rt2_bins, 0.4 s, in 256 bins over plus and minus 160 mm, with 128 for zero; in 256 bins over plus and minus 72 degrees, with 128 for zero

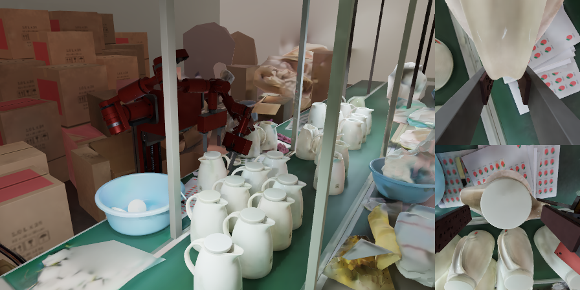R 295 -51 256, -3 2 -100, 11 99 2, 90. L 325 45 119, -14 -41 -90, -95 32 0, 24. Camera 1133 -1244 794, -53 78 -34, 83 56 0

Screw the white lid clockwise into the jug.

0 131 128 130 127 125 169 14 128 128 128 128 128 128 255
